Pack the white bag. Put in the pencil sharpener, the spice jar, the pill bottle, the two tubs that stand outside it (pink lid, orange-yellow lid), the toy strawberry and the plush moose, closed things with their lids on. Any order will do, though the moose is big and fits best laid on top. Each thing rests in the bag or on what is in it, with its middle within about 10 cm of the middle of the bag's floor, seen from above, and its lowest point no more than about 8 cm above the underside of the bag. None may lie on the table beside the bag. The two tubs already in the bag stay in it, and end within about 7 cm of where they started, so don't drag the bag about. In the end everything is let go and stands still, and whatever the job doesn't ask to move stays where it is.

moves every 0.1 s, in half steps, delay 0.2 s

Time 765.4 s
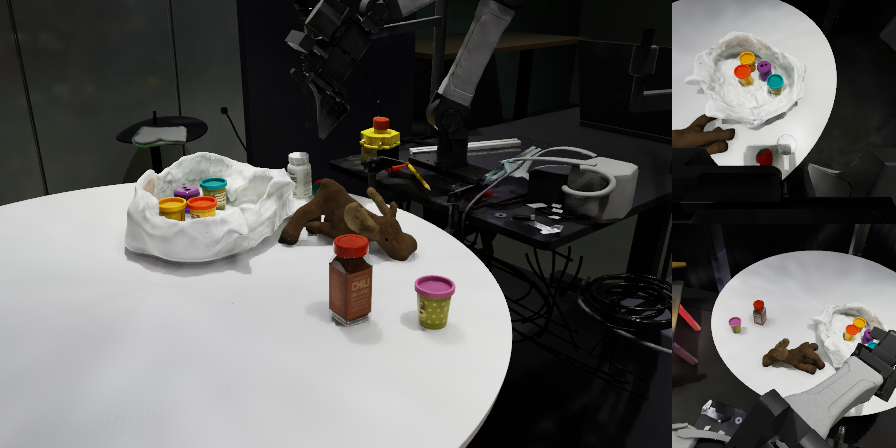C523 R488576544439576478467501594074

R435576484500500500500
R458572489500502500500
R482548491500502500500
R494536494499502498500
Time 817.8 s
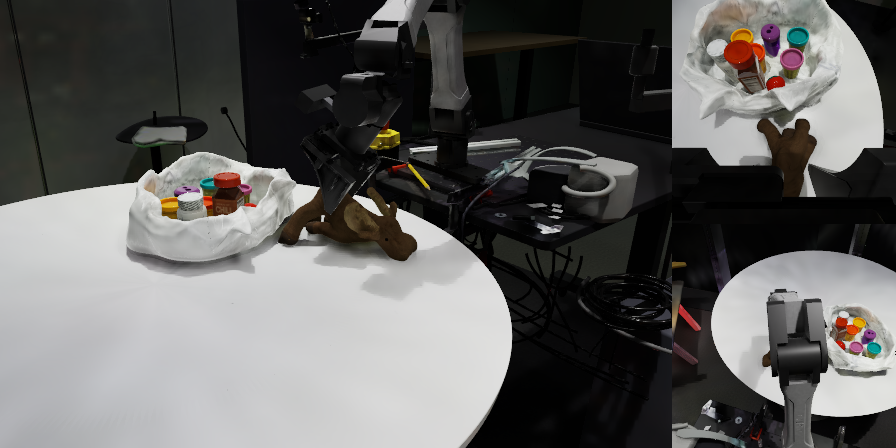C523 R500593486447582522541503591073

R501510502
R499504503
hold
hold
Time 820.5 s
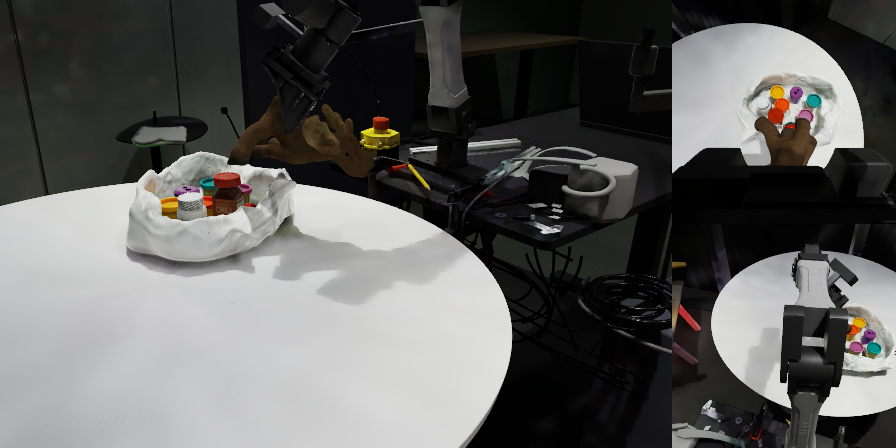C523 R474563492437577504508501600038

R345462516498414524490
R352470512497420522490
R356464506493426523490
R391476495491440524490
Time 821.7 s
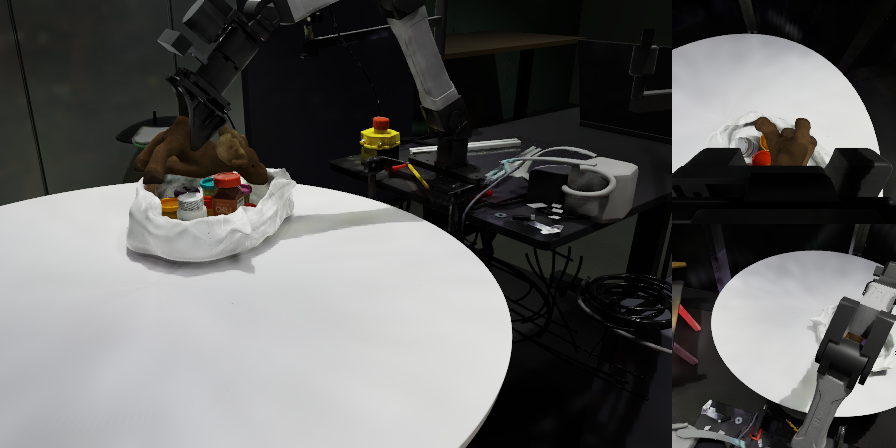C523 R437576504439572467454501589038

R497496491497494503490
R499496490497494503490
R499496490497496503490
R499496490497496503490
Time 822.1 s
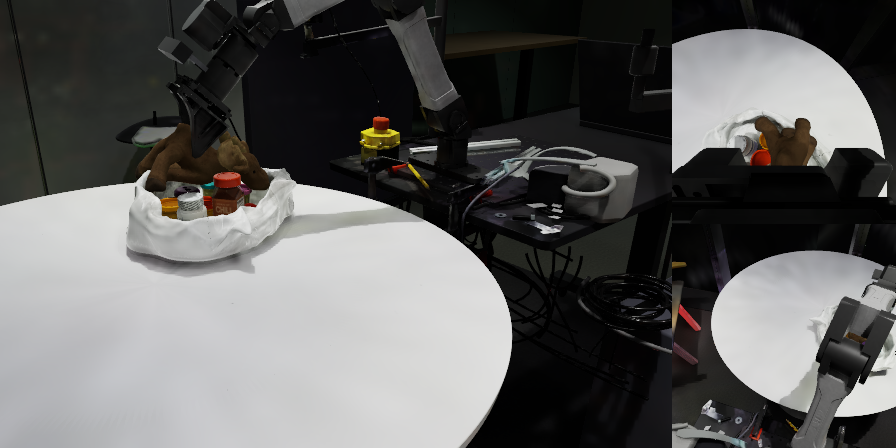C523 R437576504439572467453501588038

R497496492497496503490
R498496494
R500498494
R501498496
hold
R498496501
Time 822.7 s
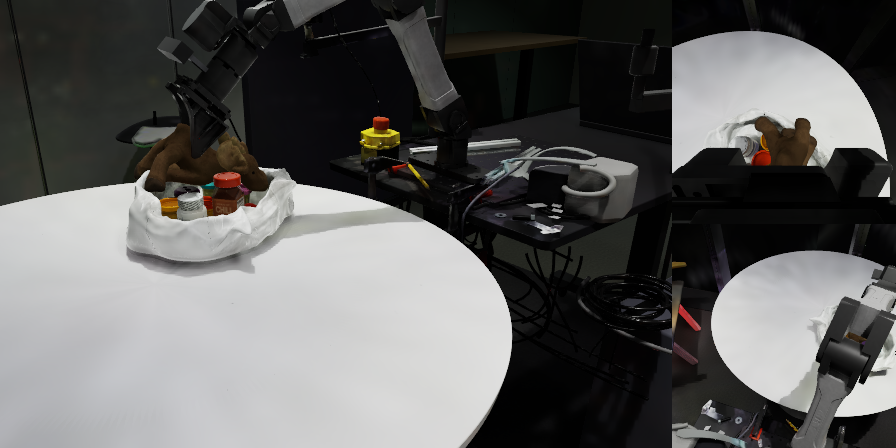C523 R437577503439571465452501588038

R500496500
R500496500
R500496500
R500496500
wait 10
R500496500500500500521
R498496501500500500521
R498496501500500500521
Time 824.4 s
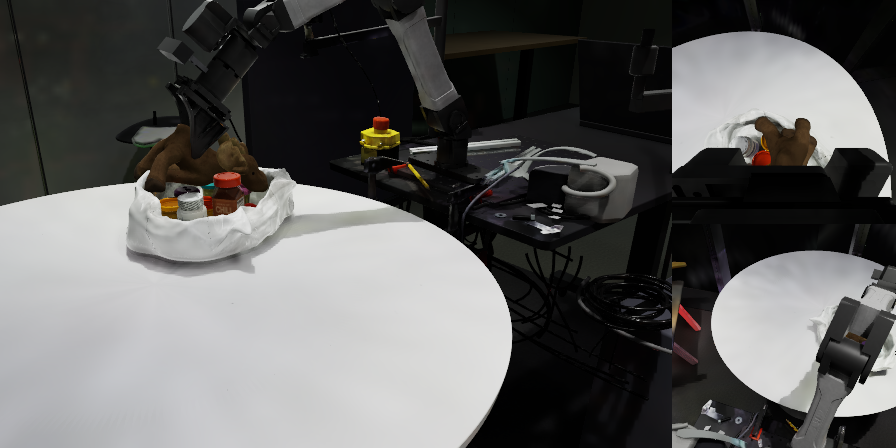C523 R437577503439571465452501587038

R498496501
R500496500
R498496501
R498496501
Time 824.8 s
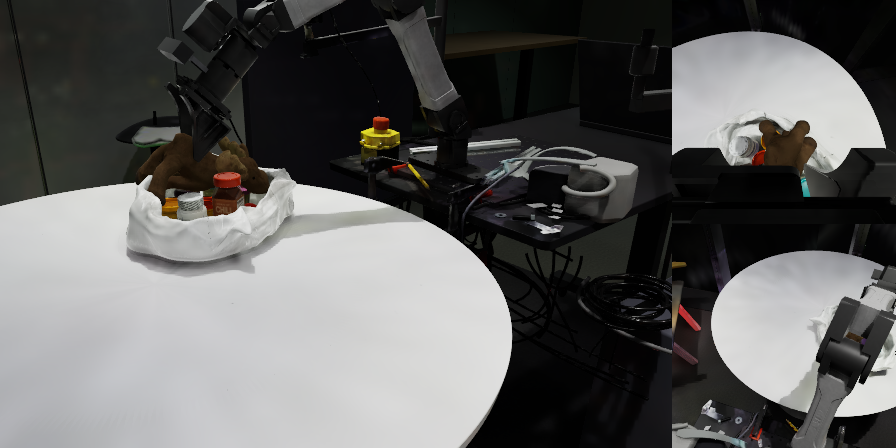C523 R437577503439571465452501587060

R501488502
R501478502
R511448507
R523422511
R556400528500500500505
R584382541500498500505
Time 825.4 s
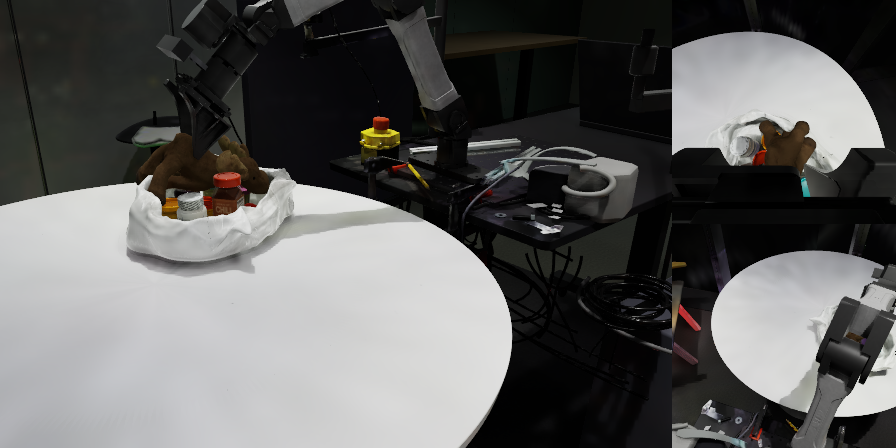C523 R437574503439572465452501587060

R603380554500498500513
R617402564501498497509
R608456563504500492505
R595502557506500485500
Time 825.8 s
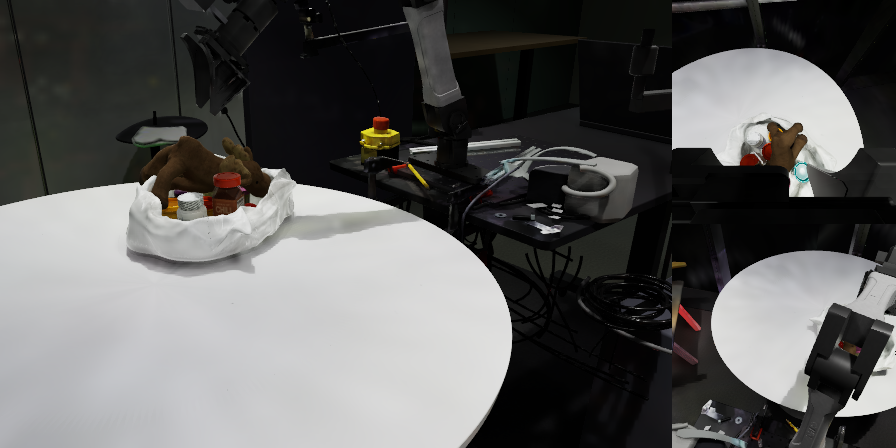C523 R448551508435566463451500587075

R568530540507500483500
R549538528505500484500
R532532519504500488500
R526522514503500491500
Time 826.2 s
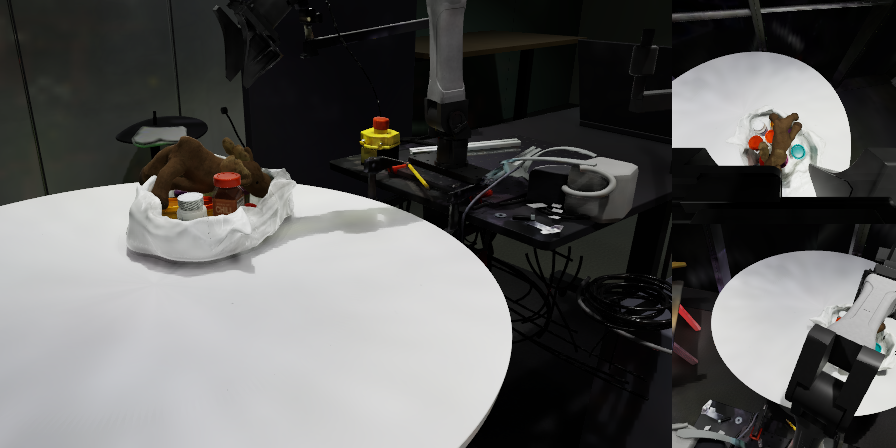C523 R458548514436567464451500587074

R521514512502500493500
R519510513
R519510513
R519512513
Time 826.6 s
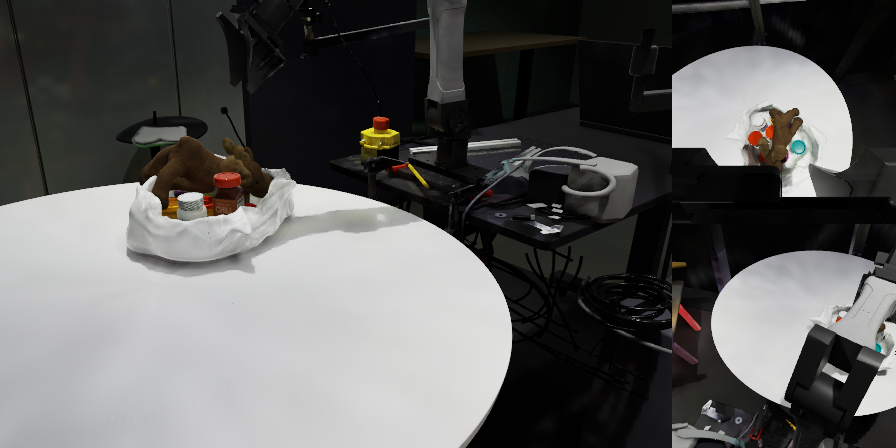C523 R459550514437569464451501587074

R516510511
R511508507
R505506503
R502504499
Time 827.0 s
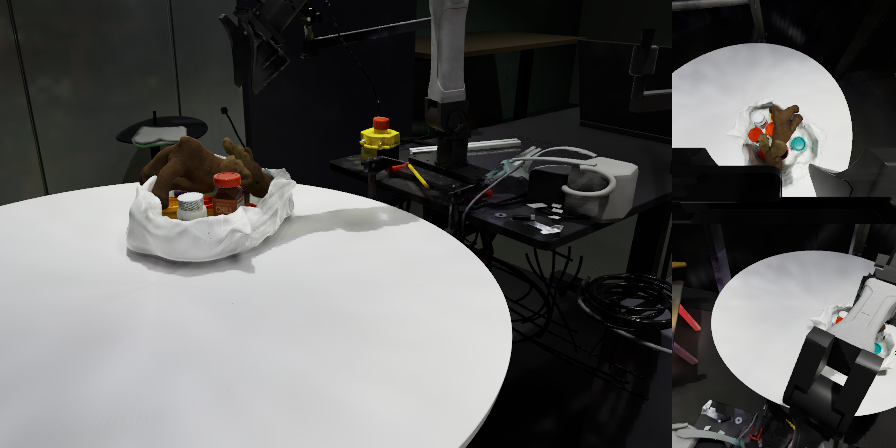C523 R461551516438570465451501587074

hold
hold
hold
hold
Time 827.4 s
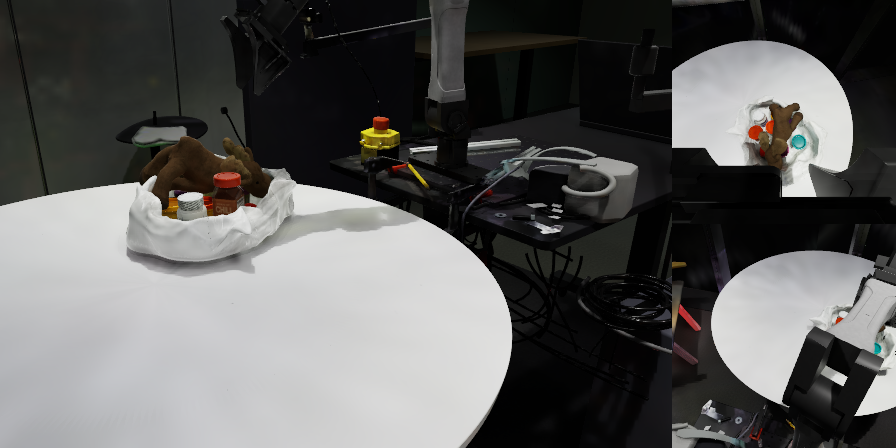C523 R461551516439571465451502587074

hold
hold
hold
hold
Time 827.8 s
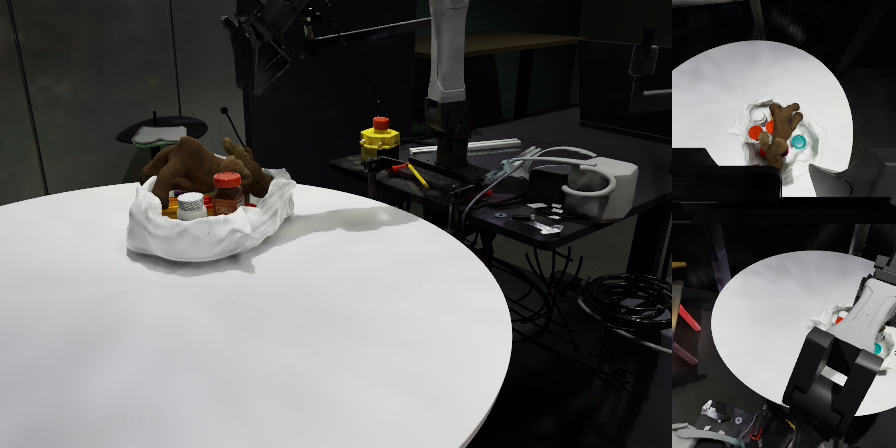C523 R461551516439571465451502587074

hold
hold
hold
hold
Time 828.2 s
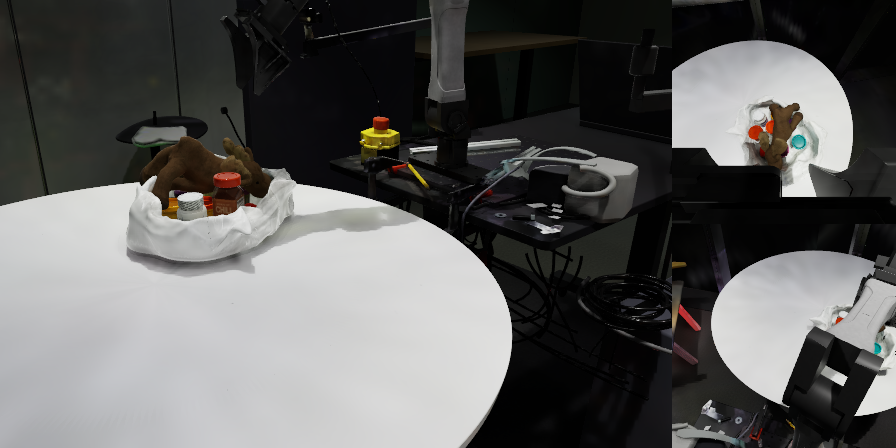C523 R461551516439571465451502587074

hold
hold
hold
hold
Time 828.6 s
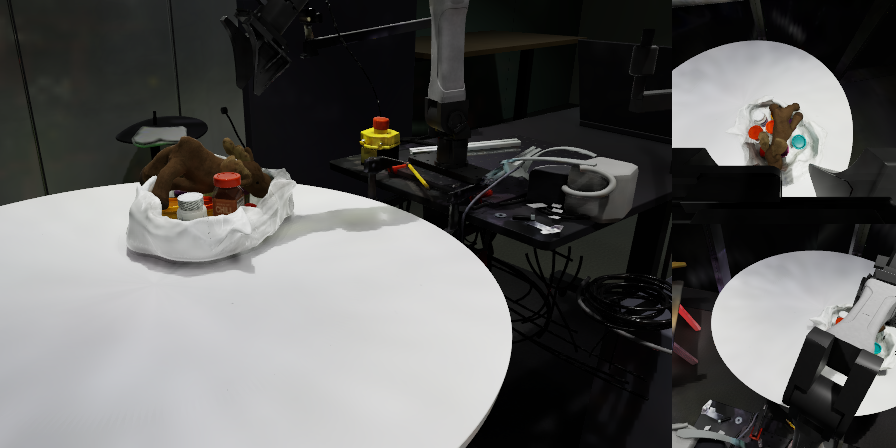C523 R461551516439571465451502587074

done
